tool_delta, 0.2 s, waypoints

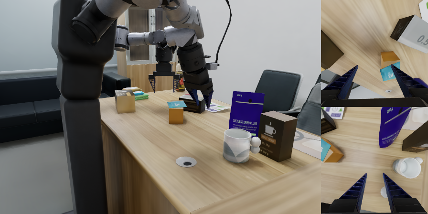R 162 264 889, 33 90 27, 63 1 -78, 50. L 21 304 1285, 1 99 -11, 99 -3 -15, 103. Camera 427, 0 29 96, 100 0 0

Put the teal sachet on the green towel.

R500500500500500500501 L453541501500498485501
